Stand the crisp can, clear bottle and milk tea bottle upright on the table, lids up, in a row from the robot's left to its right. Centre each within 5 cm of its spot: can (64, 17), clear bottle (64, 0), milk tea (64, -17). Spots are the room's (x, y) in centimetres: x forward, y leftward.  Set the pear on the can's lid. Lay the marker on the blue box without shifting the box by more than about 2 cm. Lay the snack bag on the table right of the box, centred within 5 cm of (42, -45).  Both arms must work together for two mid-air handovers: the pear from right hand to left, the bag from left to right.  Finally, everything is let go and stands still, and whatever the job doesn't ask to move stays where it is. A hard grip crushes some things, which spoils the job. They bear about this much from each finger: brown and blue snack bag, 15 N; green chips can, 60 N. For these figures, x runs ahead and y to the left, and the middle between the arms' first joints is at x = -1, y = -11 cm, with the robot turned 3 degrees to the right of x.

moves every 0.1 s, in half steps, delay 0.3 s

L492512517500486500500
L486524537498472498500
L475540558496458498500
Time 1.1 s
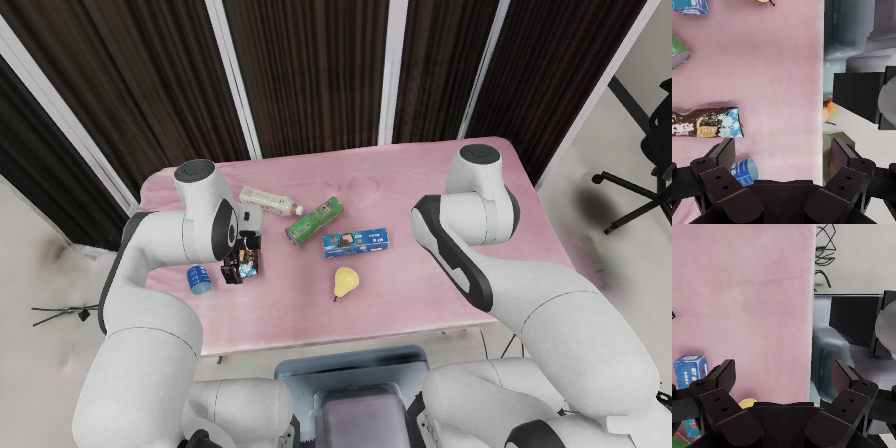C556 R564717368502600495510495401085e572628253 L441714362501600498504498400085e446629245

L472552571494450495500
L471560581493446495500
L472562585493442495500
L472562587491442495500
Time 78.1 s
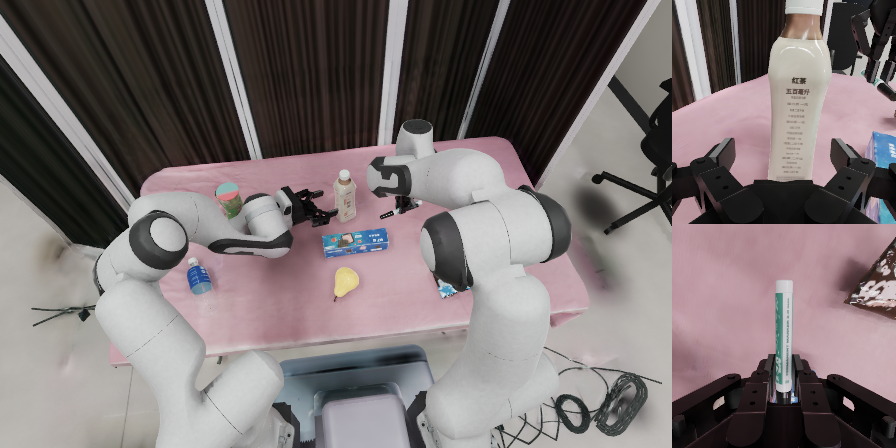C556 R545755430499600500538500407015e559633328 L492760444583526550553493416085e407663340

R450498478500514498490 L444484445463486510500
R442498475500516498490 L436484440460486512500
R437498473500518498490 L431486436458484511500
R450498478500514498490 L444490443465488510500
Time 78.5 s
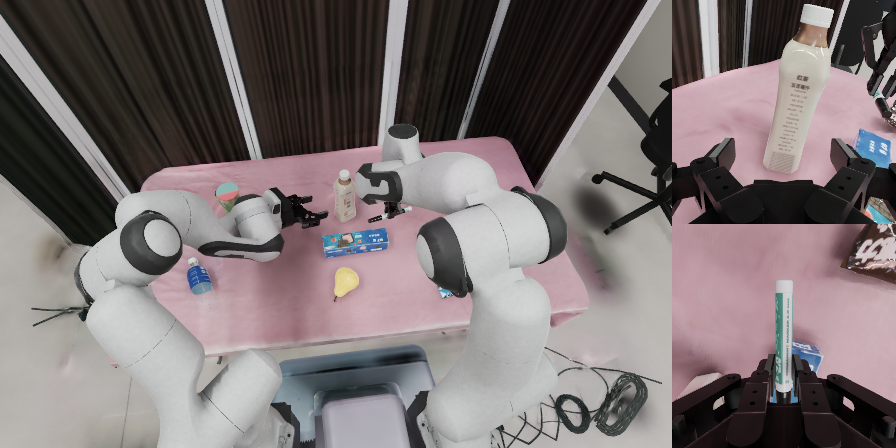C556 R536755426499600499532500405015e557632327 L483758438579536551559480422085e408653333

R442500475500514498490 L437492436462486514500
R436500475500516498490 L431494434458484515500
R450500480502514498490 L442496441464488514500
R444506477502516498490 L435494438462486516500
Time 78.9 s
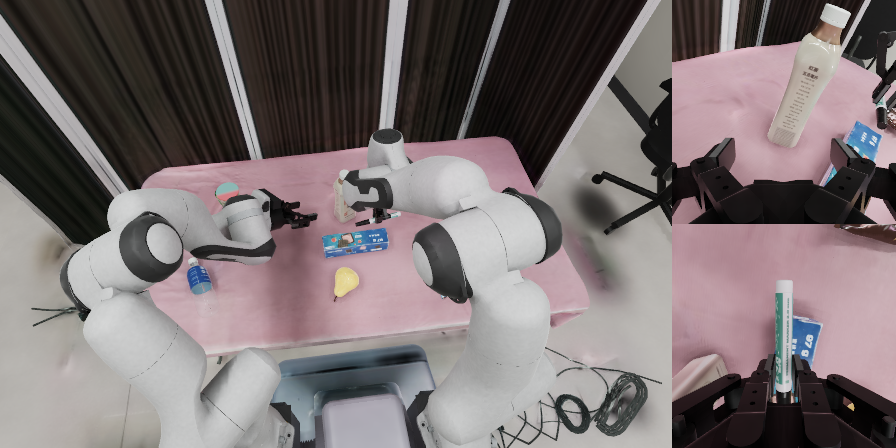C556 R527755422499600499526499403015e554632325 L475756433573546550566471431085e412644326

R440512475500518498490 L425494433460482518500
R454512481500516498490 L438496443466484514500
R459528485500512498490 L431494438464482516500
R467544490500510498490 L425494435460480518500
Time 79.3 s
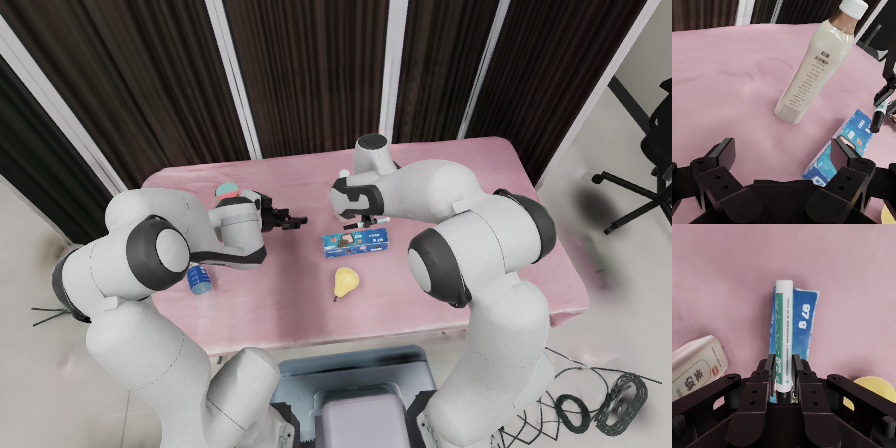C556 R519756419499600499520499402015e553631324 L467756427568555547571464440085e417638321

R478544497500508498490 L438496443466484514500
R486548502500508498490 L432494442464482516500
R489546507500506498490 L429494437460480516500
R493536509 L442494445466484512500
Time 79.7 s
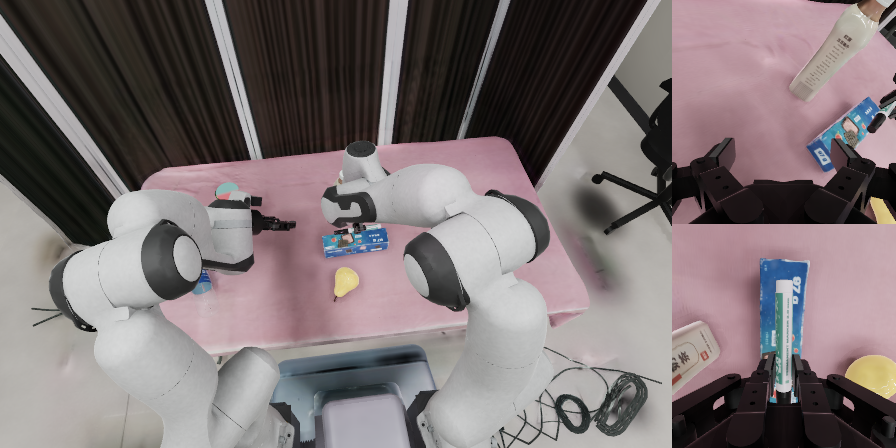C556 R512759415499600499516499401015e551632324 L456755421559568543579460454085e424632315

R495534507 L438494443464482514500
R495532507 L432494440462480516500
R493526507 L448496448466482512500
R493528507 L440494447464480514500
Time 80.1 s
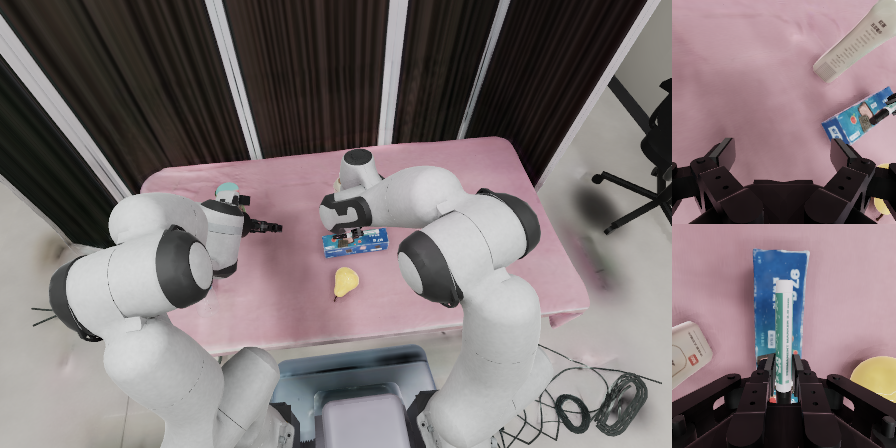C556 R511764415500600499515499401015e549634326 L446755416551577538585459467085e429628310

R493528507 L434496444462478516500
R493526507 L447496452466482512500
R495520507 L439496451466478514500
R495516507 L431498450464476516500
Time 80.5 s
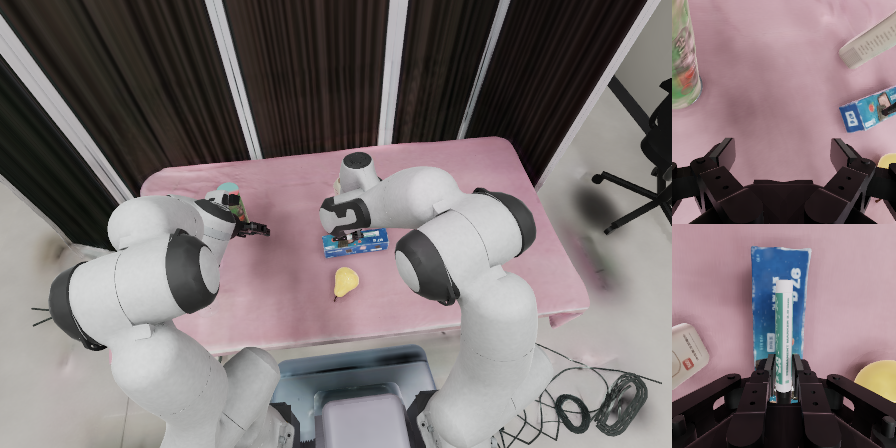C556 R511766415500600500515500401015e548634327 L436755410543585529590461482085e432627307

R493512507 L445498455468480514500
R493510507 L439496455468478514500
R493510507 L431494456464474516500
R493510507 L444494465470478513500
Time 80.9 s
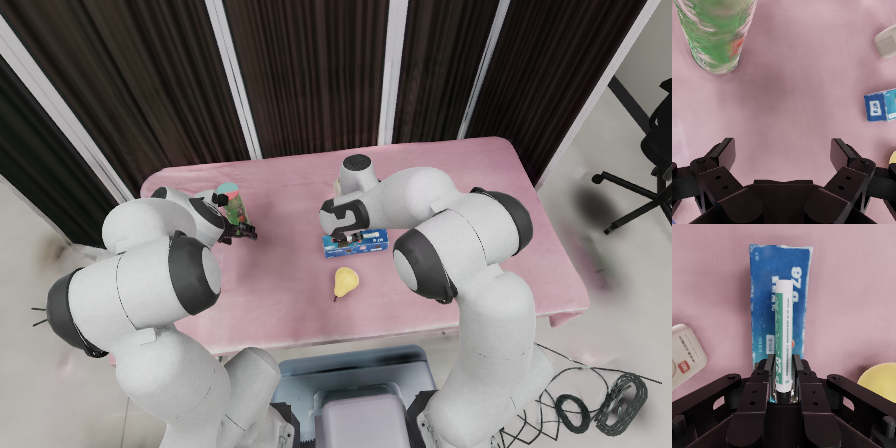C556 R511768415500600500515500401015e548635328 L426756405535592520594466496085e433626306

R493508507 L435492466468476514500
R495504509 L430494464466472516500
R495500509 L441494469470476515500
R497498508 L435496468470474515500
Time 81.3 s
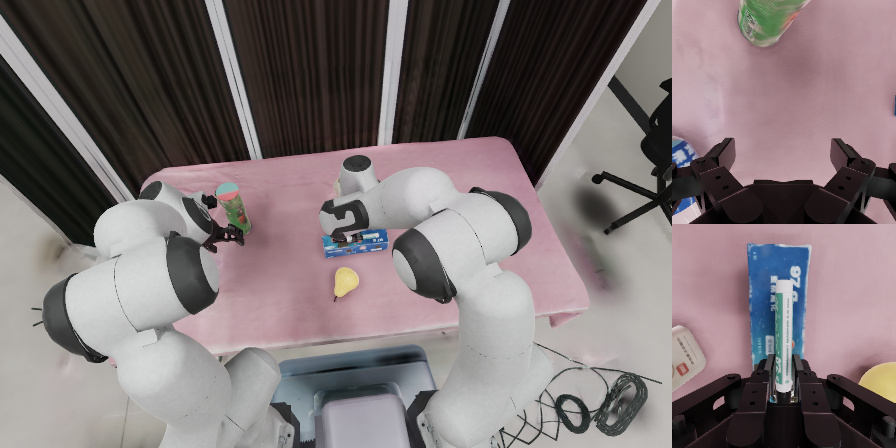C556 R511769415500600499513499401015e547635329 L417756401528595512595471508085e432626305

R500498504 L431498468468472514500
L441500473472476513500
R502498498 L440502477472476513500
R504498496 L446506480475478511500
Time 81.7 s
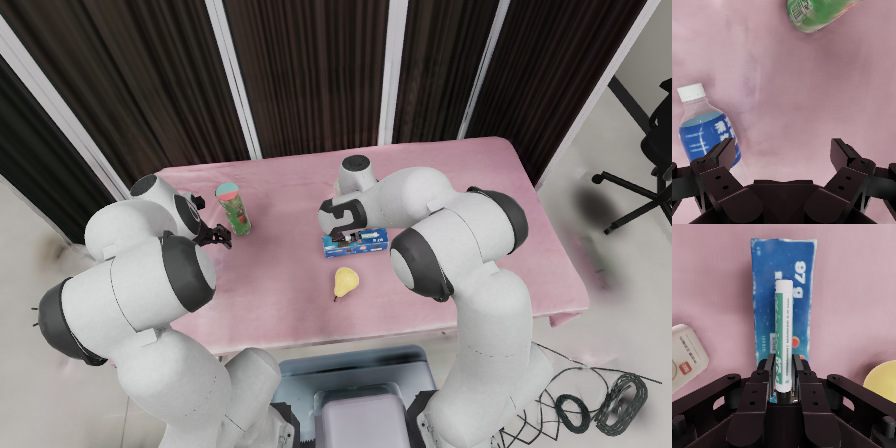C556 R510769416499600500513500401015e547636329 L407756395520598501595481524085e431626305

R504498496 L450508482477478511500
R504498496 L455508485479480510500
R502498496 L465506490481484508500
R502498496 L471506491483488508500
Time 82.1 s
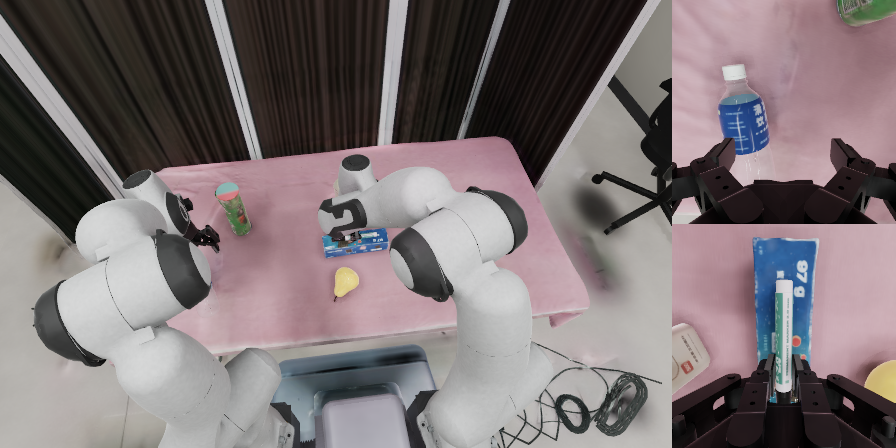C556 R510769417499600500513500401015e547636329 L399755392515599494593488534085e429626305

L475504493485488506500
L475504493485490506500
L475504491485490506500
L473504491485490508500
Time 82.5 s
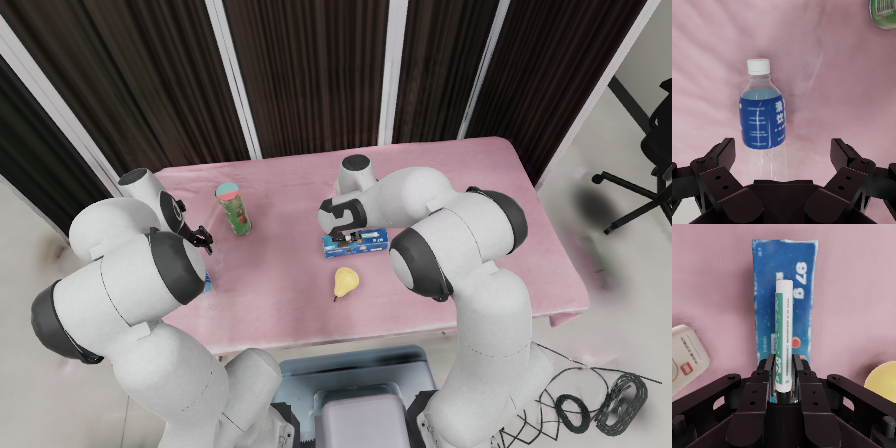C556 R511769416500600499513500401015e547636329 L394756390513599489591493541085e427627306

L473504491487490509500
L479504494489492507500
L484502496489494505500
L488502497491494505500
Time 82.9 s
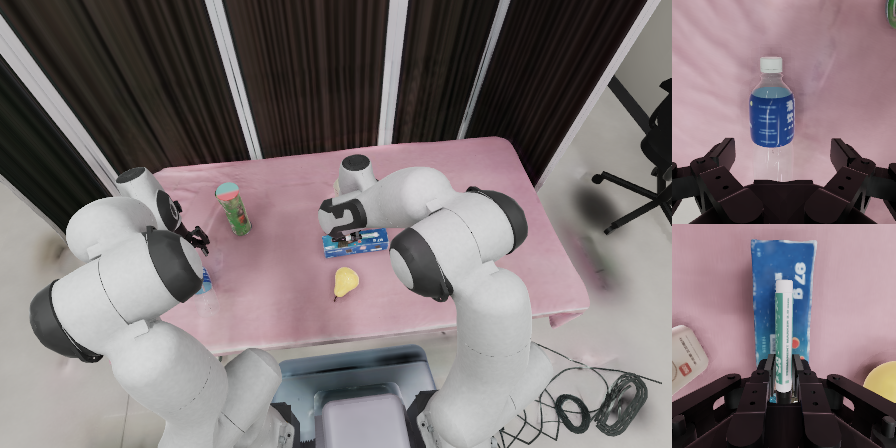C556 R511769416500600499513499401015e547636329 L392756389512598486590495544085e426628307

L490502499491496505500
L492502497491496505500
L492502497491496505500
L494502499494496503500
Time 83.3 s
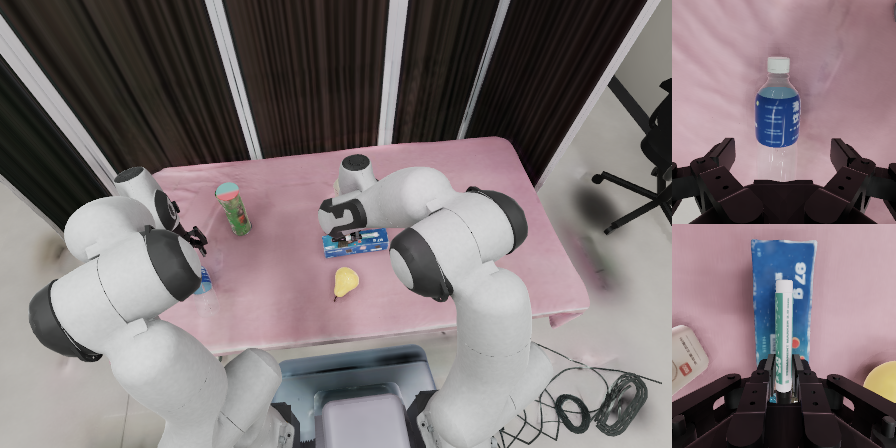C556 R511769416500600499513499401015e547636329 L391756389512598485589496546085e425628307

L496502502
L496502500
hold
hold
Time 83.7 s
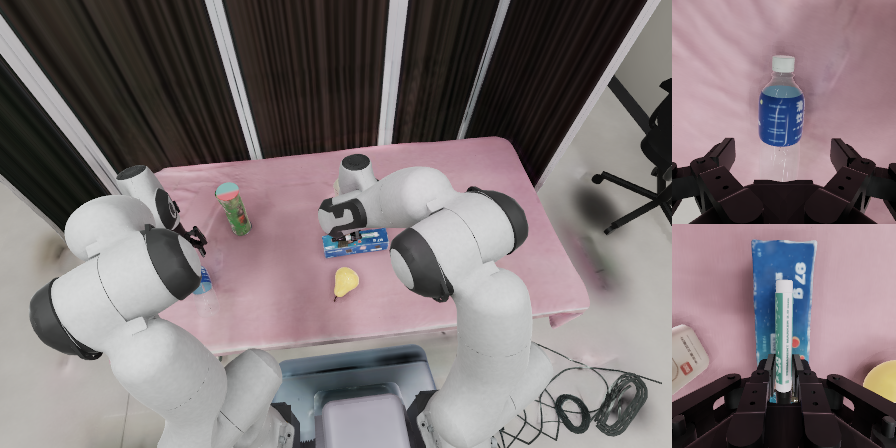C556 R511769416500600499513499401015e547636329 L390756388510598482588499547085e425628308

hold
hold
hold
R500506498 L502524498500504500500
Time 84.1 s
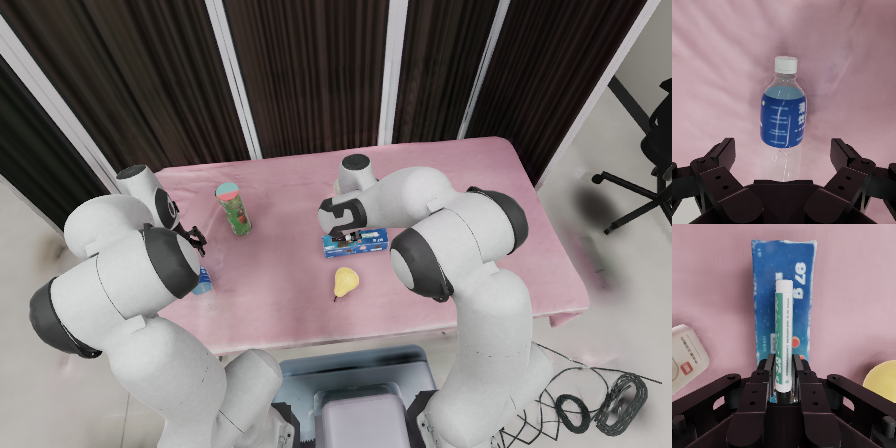C556 R511769416500600499513499401015e547636329 L389757388510598481588500547085e423629309

R500510498 L504550496500506500500
R500510498 L507578493502508500500
R500510498 L507600491504508500500
R500510498 L507600491504506500500
R500510498500500500527 L508598487
R500508500500500500527 L507594489
R500506502500500500527 L507580491506500503500
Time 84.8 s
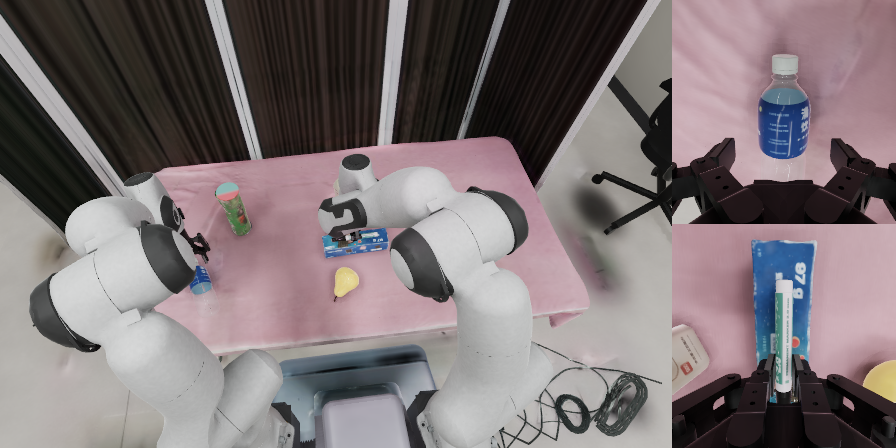C556 R511769416500600499513499401015e547636329 L390767386510597479590500544085e420632313

R498504502502500500518 L507568493506500503500
R498502504502500500508 L504544496506500503460
R498502504 L502524500508500503460
R498478504 L502510502508500503460
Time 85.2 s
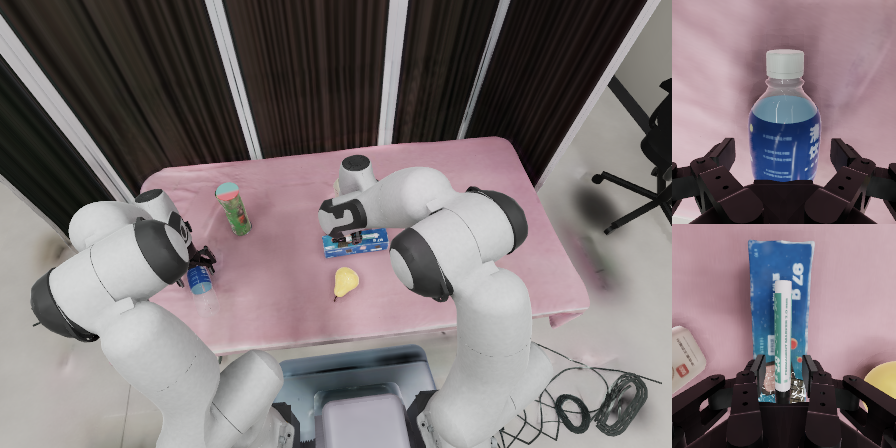C556 R511770416500600499513499401038e547636329 L391778384510597478590500543085e416636317

R498456502 L500502502508500503460
R497436488500496502500 L500502502506500503460
R499418472500494502500 L500502502506500503460
R501422454495480507500 L502480500506500503460
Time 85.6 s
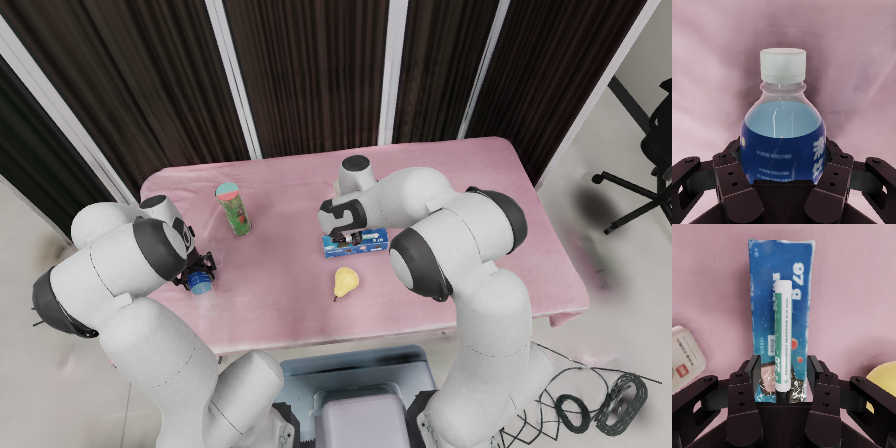C556 R511769416500600499513499401042e547636329 L392782384510597478590500543059e415637319

R505434440491468511500 L502456498506500503460
R508452434488464515540 L503426494
R509466437488464515540 L505400493
R511476443490466515540 L510388487
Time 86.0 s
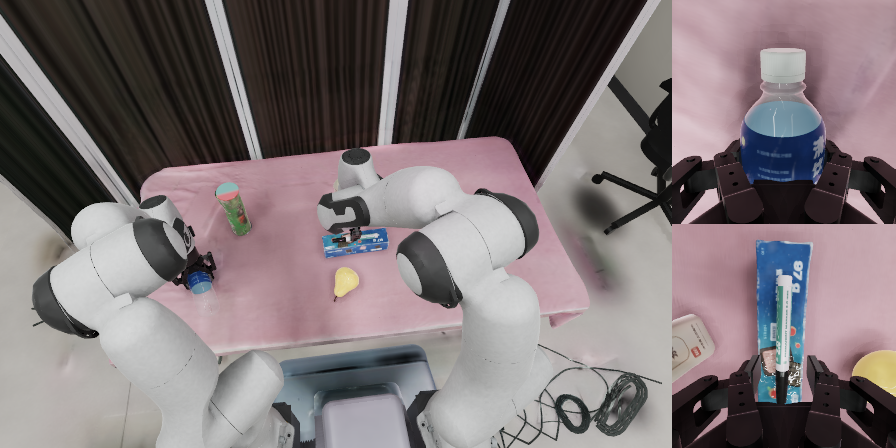C556 R509760414497600499519500402042e550633325 L391782385509598480590500543058e416636318

R509478441490464517531 L516388482
R505478436488460519522 L518396480497502494490
R506478430488456521513 L521426478497502494490
R504478430488454521500 L518454480497502492490
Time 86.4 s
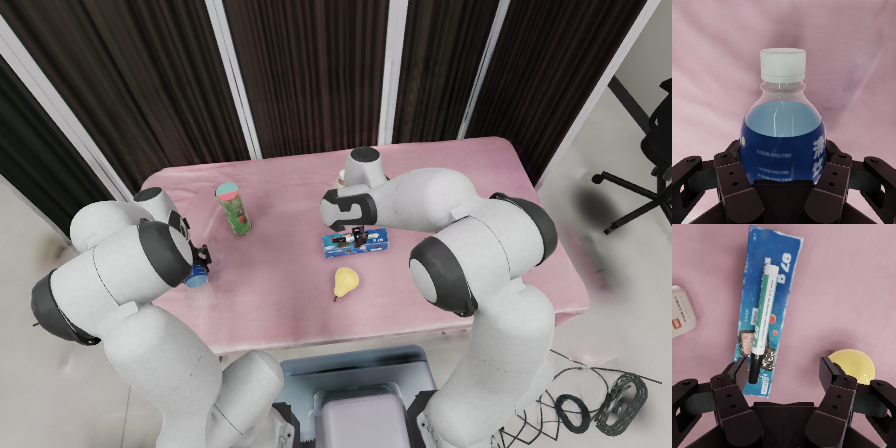C556 R509758407491599494536497407073e553629320 L390770386506598483590502544058e421632313

R504480444490466515500 L520476480497502492490
R504480448492468515500 L520488482497504490490
R503480452492472515500 L520490484497504490490
R503482454492472515500 L517488488497504492490
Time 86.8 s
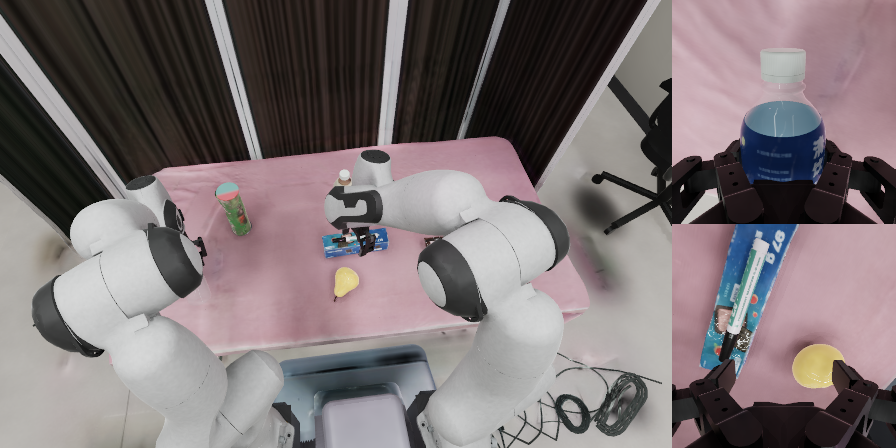C556 R509757399484598486554496416085e555628318 L390762385505598483590503544058e425629309

R505482460493478511500 L513488489497502494490
R504482464495480509500 L507488493
R502482466495482509500 L502490496
R502482466495482509500 L498496498
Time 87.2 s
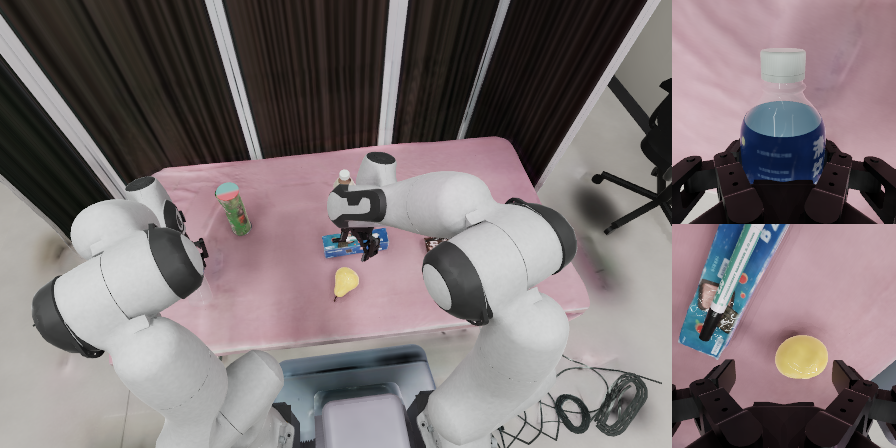C556 R509757395481596481565497424085e557627316 L392762384508598481590501543058e426628308

R502482466495482509500
R504482466495482509500
R503482472495486507500
R504484478495492506500
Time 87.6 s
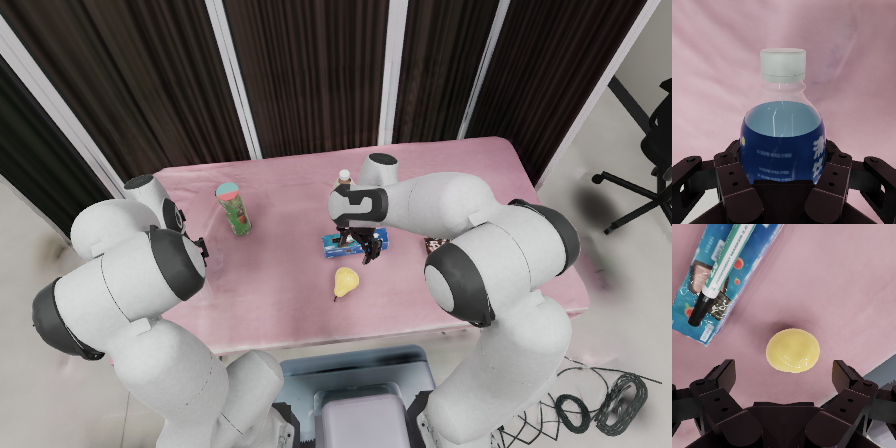C556 R509756392480595478570498428085e557627316 L392760383509598481590500543058e426628308

R504484484497496506500
R504484486498496504500
R504484486
R502484486
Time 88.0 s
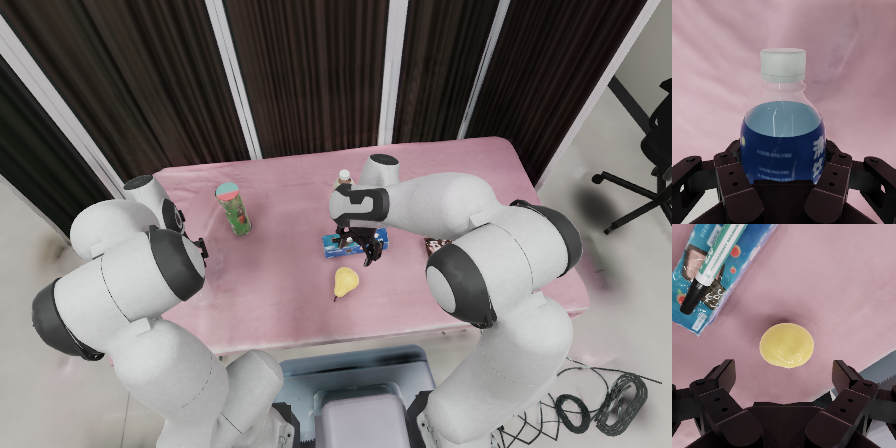C556 R509756390479595475574499432085e557627315 L392760383509598481590500543058e426628308

R503486488
R503490492
R503494494
hold
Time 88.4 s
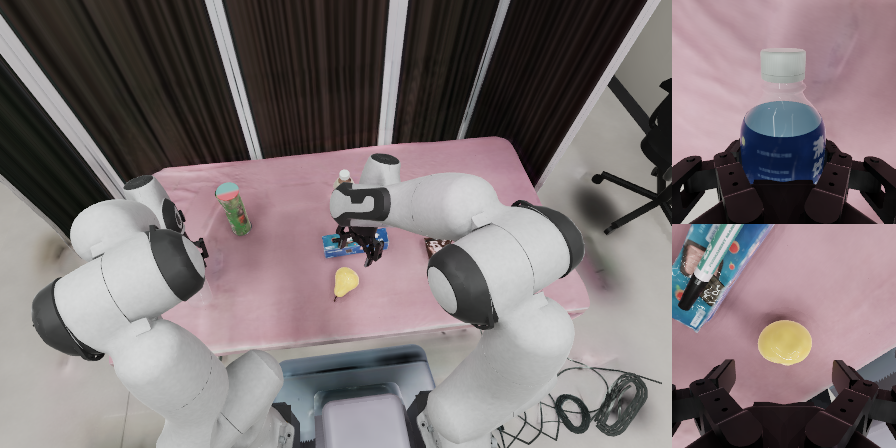C556 R510755389478594474575499433085e558626314 L392760383509598481590500543058e426628308

hold
hold
R498504502
R498502504
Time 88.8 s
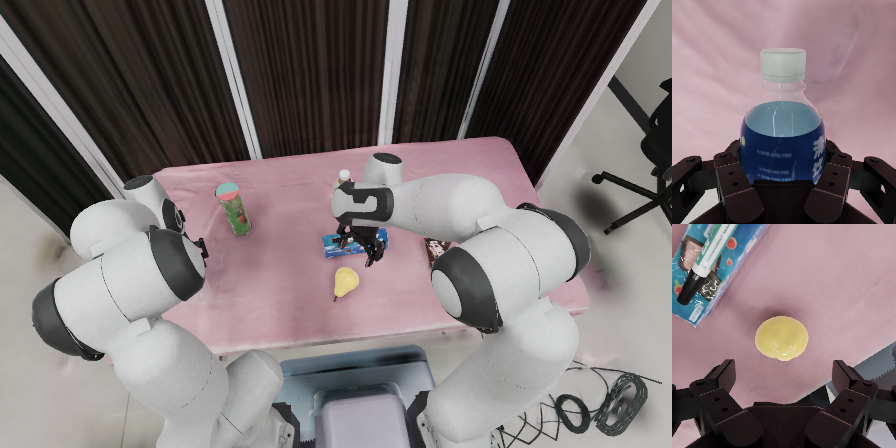C556 R510754388478594474575499434085e559626313 L392760383509598481590500543058e426628308

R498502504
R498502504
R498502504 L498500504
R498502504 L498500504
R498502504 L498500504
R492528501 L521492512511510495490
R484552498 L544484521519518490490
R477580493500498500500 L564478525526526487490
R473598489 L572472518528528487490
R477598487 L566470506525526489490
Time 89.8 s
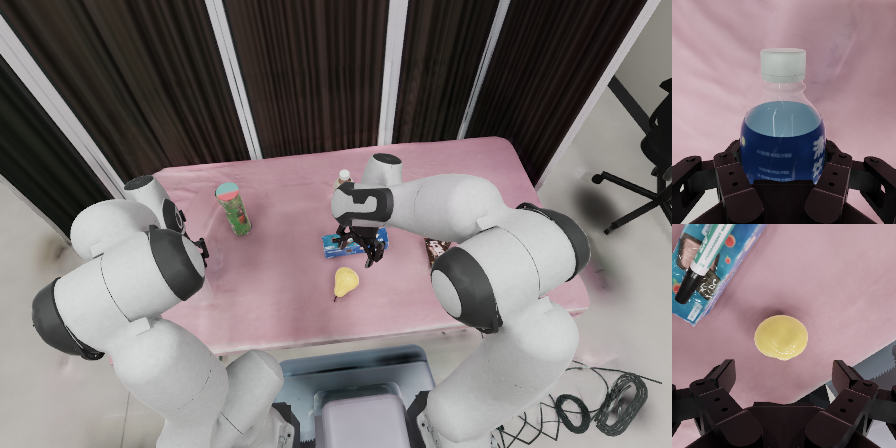C556 R509755387477594474575499433085e558626315 L394761385511598483591497541058e427628307

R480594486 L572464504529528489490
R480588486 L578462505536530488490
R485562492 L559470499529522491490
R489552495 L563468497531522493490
